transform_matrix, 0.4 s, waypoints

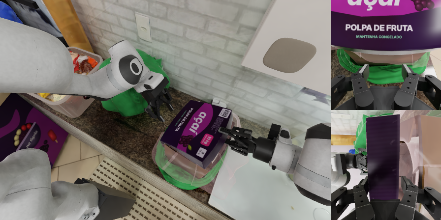R 459 -95 254, 7 93 -36, -3 -35 -93, 55. L 462 149 206, -6 -61 -79, -100 9 0, 59. Camera 158 -13 793, 46 25 -85, 49 -87 1
right matrix: 0.997 -0.034 0.066 0.459 -0.074 -0.354 0.932 -0.095 -0.008 -0.935 -0.356 0.254; gripper: 0.055
left matrix: -0.067 -0.996 -0.057 0.462 -0.787 0.088 -0.610 0.149 0.613 0.004 -0.790 0.206; gripper: 0.059

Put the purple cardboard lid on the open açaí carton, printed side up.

right matrix: 0.998 -0.029 0.060 0.459 -0.067 -0.352 0.934 -0.106 -0.006 -0.935 -0.353 0.259; gripper: 0.066
left matrix: -0.067 -0.996 -0.057 0.463 -0.786 0.088 -0.612 0.149 0.614 0.004 -0.789 0.206; gripper: 0.060
